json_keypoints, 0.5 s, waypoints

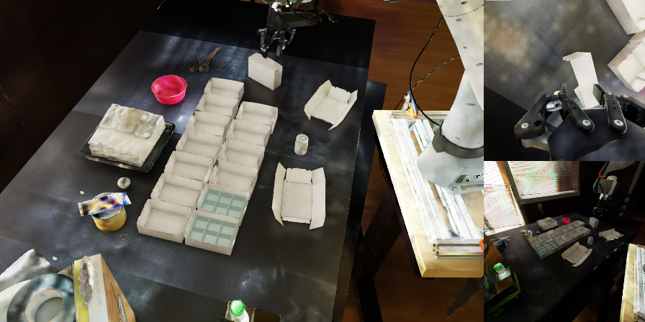R 461 -467 107, 13 12 -99, 89 43 16, 53. Camera 580 717 916, -1 -65 -76, -100 1 0
{"arm": {"points": [445.7, -481.3, 224.9, 428.2, -483.0, 100.6, 493.4, -451.8, 112.6]}}

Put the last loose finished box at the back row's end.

{"arm": {"points": [359.1, -514.9, 211.1, 376.8, -450.5, 106.2, 433.8, -478.5, 118.7]}}
